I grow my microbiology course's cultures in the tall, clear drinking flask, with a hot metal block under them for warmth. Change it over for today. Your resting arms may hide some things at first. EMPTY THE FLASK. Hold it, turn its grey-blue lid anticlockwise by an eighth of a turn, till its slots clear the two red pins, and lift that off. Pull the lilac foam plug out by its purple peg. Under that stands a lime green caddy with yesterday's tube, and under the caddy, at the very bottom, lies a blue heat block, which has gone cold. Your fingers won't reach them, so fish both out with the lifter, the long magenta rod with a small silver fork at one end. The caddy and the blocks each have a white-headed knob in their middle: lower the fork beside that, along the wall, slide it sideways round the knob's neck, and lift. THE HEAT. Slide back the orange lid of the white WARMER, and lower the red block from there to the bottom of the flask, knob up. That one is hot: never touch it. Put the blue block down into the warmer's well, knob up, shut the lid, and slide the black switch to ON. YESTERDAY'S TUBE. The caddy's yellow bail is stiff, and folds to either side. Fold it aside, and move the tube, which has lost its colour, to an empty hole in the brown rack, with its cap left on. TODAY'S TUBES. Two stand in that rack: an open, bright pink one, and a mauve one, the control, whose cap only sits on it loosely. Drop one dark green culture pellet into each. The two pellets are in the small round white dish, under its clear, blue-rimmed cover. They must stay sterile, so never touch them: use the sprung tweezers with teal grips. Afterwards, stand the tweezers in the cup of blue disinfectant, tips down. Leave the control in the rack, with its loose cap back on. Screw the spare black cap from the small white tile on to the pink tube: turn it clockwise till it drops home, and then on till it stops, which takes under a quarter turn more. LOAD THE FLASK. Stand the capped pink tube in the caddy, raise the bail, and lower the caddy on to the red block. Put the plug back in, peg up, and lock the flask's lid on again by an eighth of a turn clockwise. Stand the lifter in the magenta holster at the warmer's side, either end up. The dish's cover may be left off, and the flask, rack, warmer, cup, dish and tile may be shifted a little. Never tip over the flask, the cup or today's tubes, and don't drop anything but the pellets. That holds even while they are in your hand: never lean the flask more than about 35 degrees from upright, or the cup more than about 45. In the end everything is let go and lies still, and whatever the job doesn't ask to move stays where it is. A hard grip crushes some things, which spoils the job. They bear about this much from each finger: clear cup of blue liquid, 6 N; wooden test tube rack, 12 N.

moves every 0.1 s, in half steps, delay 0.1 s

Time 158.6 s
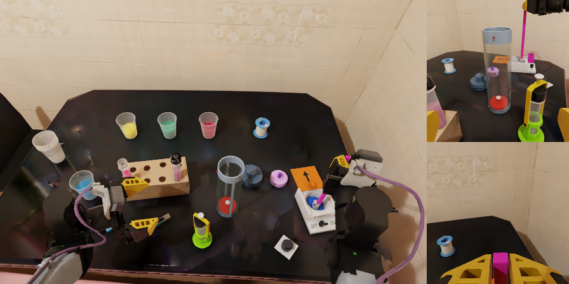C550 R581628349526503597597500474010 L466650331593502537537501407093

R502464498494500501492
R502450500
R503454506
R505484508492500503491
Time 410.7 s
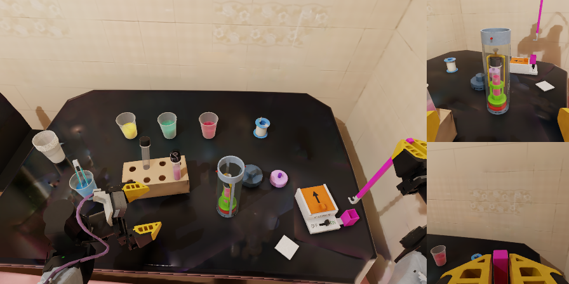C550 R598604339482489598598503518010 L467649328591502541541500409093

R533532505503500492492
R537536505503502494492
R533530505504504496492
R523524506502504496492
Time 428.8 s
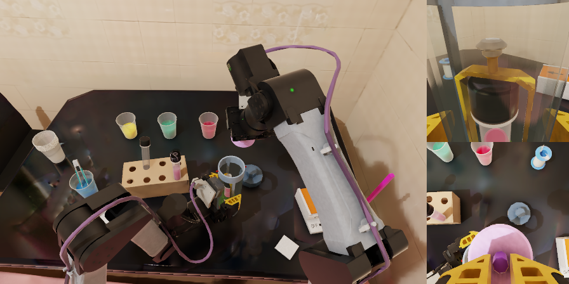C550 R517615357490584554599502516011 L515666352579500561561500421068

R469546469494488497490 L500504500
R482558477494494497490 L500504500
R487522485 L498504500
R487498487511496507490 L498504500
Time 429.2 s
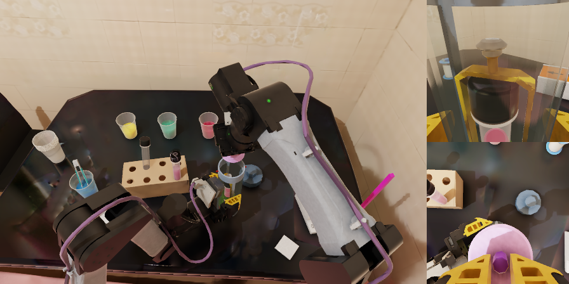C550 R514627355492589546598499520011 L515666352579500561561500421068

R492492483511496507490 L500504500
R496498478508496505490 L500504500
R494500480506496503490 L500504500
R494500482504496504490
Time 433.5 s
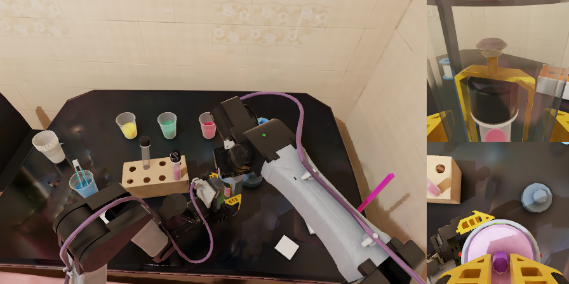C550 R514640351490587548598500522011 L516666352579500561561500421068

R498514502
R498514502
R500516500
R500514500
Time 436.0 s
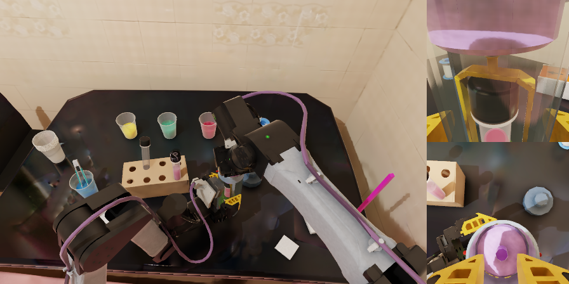C550 R513633351487585551598502522022 L516666352579500561561500421068

R503464492490494495500
R519480464490488495500
R533484443494482499500
R536488435496480498500
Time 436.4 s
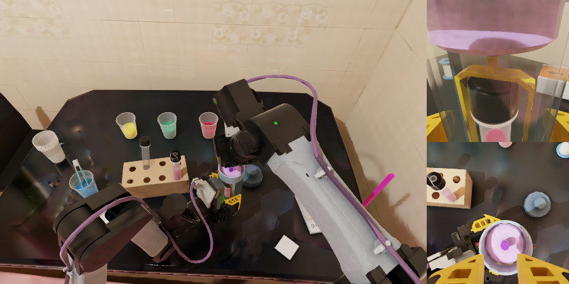C550 R513628349484586549596504526022 L516666352579500561561500421068

R554494429502482502500
R561504435508482505500
R556520447508482503500
R548530476514486505533
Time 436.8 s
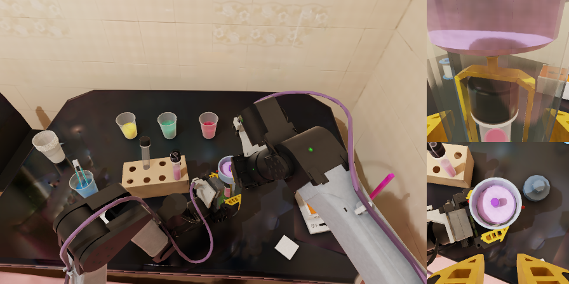C550 R524629335479585548595505532022 L516666352579500561561500421068

R540538501519488506533
R541548512519492506517
R536548527521492506500
R532544539525492506500
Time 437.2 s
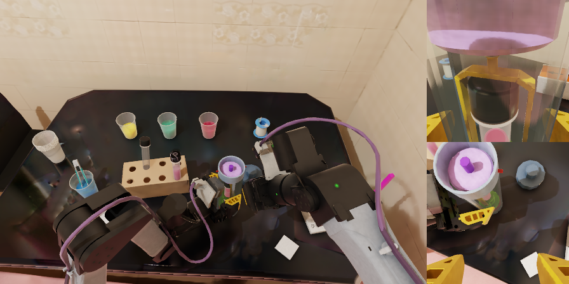C550 R532640332477583550594506534055 L516666352579500561561500421068

R530546548525494506500
R525548556524492504500
R522546564524492504500
R518544569526492504500
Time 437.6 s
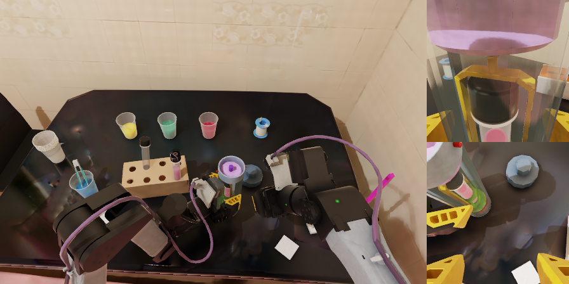C550 R538652336475581553594507534055 L516666352579500561561500421068

R511524559524492502500
R508526566522490500500
R507532576522488500500
R513550581520490500500
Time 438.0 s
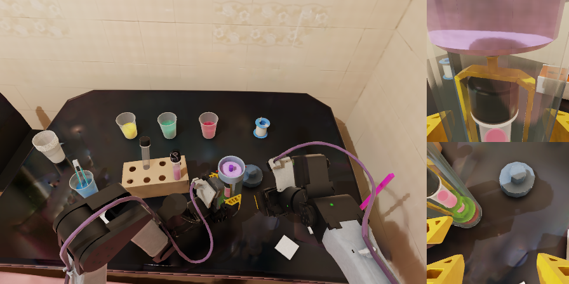C550 R540659342473576559593505536055 L516666352579500561561500421068

R507554584520486500500
R500546588522484500500
R494538593524480500500
R491526599526480500500
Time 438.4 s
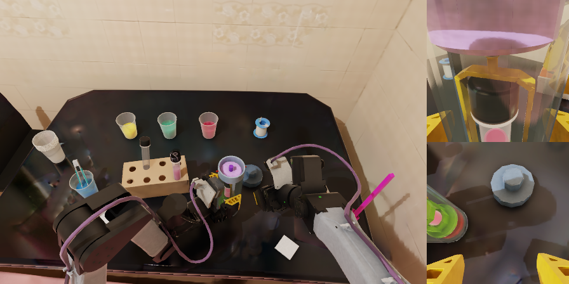C550 R541671352469575559591505541055 L516666352579500561561500421068

R489516603528480500500
R487506602528480500500
R490488589528484500500
R489480585526486498500
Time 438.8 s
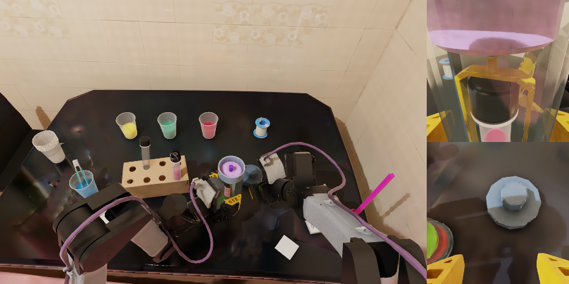C550 R538678362464572560587503549055 L516666352579500561561500421068

R491482577522488498500
R492492569518490498500
R491498559514490499500
R492498549512490499500
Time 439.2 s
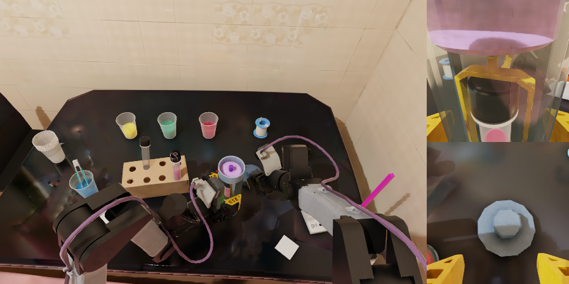C550 R537679369463569562585500552055 L516666352579500561561500421068

R494492545512492499500
R495494537510494499500
R495498531508494499500
R494504529506494499500
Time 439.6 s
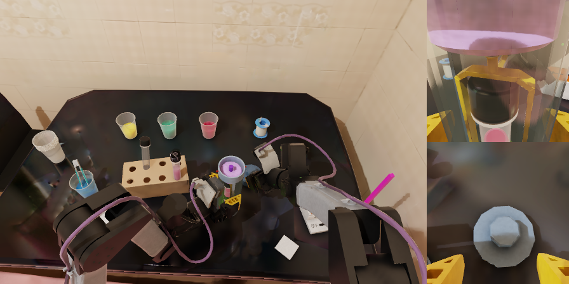C550 R537680371462568562585499553055 L516666352579500561561500421068

R496508526504494500500
R496504526504496500500
R496498528506496499500
R498492528508496499500
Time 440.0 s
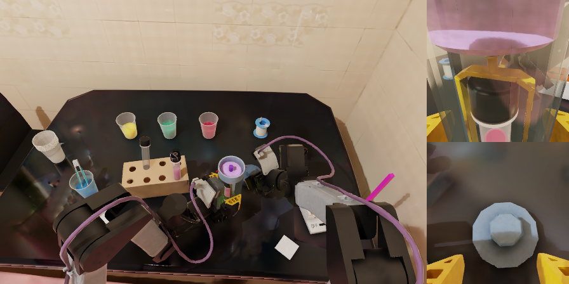C550 R537683371462570561584500554055 L516666352579500561561500421068

R498490528508496499500
R498492526508496499500
R498492526508496499500
R498494520506496499500
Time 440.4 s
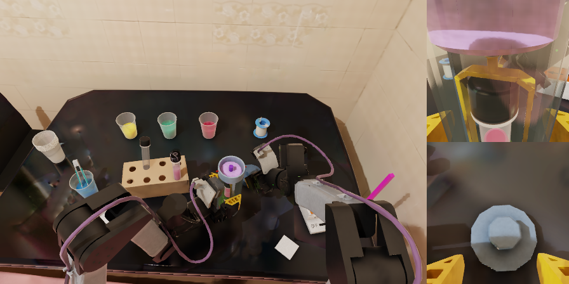C550 R536682373461569561584499554055 L516666352579500561561500421068

R499496512
R499496506
hold
hold
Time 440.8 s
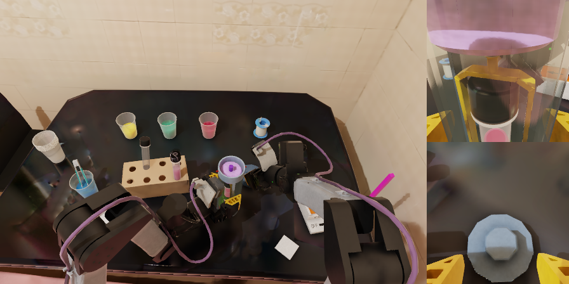C550 R536681375460568562583497556055 L516666352579500561561500421068

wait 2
R498508504
R495516508496500500500
R493524513
R491524515494500501500
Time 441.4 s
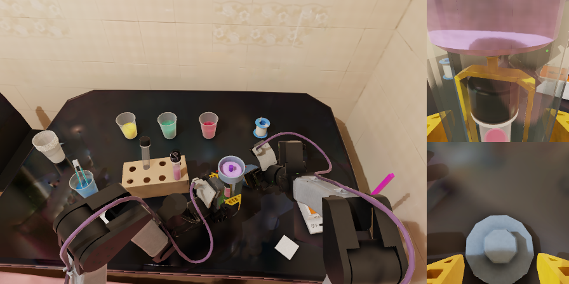C550 R536683376460568561583498556055 L516666352579500561561500421068

R491524515
R487522515494498501500
R487522511
R485520509
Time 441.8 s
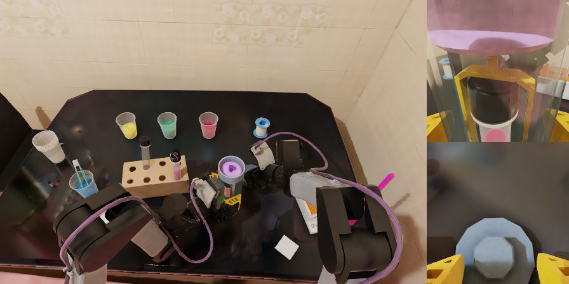C550 R535687379460570560583499556055 L516666352579500561561500421068

R488514503
R490506501
R492500499
R492500499
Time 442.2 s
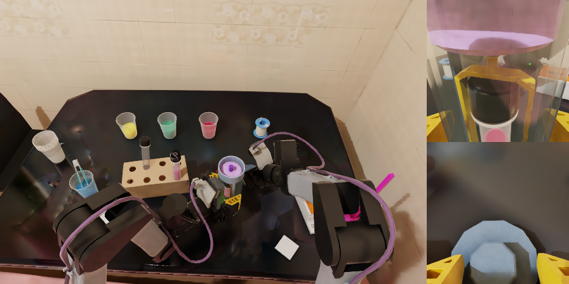C550 R535689380460570559582500557055 L516666352579500561561500421068

R492500499
R494500499
R496500498498500500460
R500500498498500500460
R500502498498500500465
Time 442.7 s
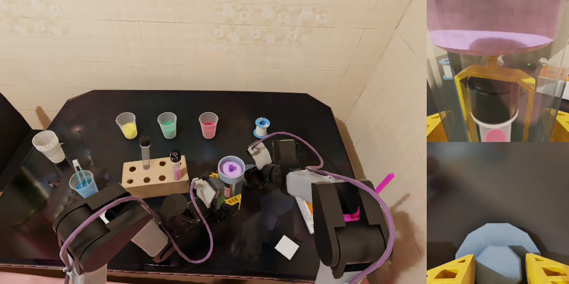C550 R534689380459570558582500557032 L516666352579500561561500421068

R502502498498500500470
R500502498498500500470
R500502498498500500470
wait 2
R501490492494500501490
R501476486492500499490
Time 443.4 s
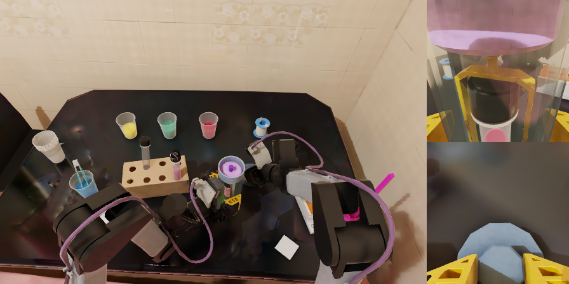C550 R534689380459570558582500557032 L516666352579500561561500421068

R501450486492500499490
R501426486
R494394495500498502490
R488370505
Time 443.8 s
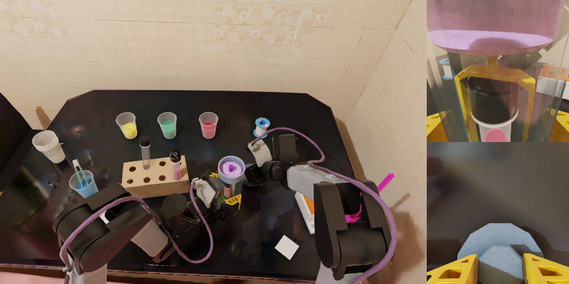C550 R534683379460574554582503557032 L516666352579500561561500421068

R481356508504494504490
R476354502500492504490
R471356488498490504490
R468356477498488504490
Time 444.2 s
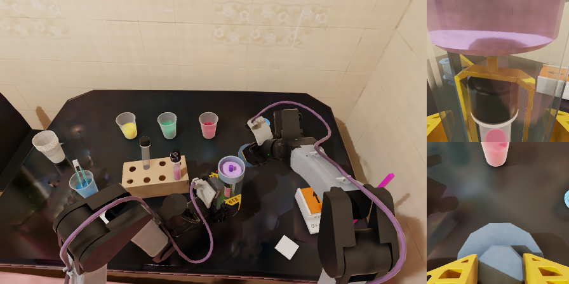C550 R530661386457570557580501560032 L516666352579500561561500421068

R462360459498486504490
R461360445498484504490
R458362429500482504490
R457364419503480506490
